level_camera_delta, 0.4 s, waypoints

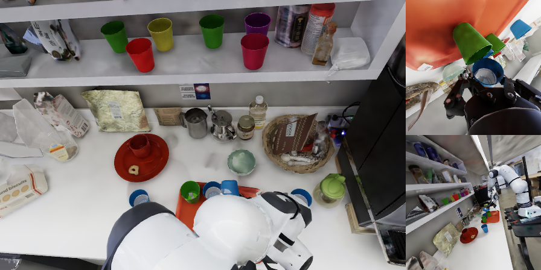R 3 892 347, -53 40 75, -79 -56 -26, 68. Camera 1029, -9 82 57, 99 11 0

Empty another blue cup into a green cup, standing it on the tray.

R499487499512499491460
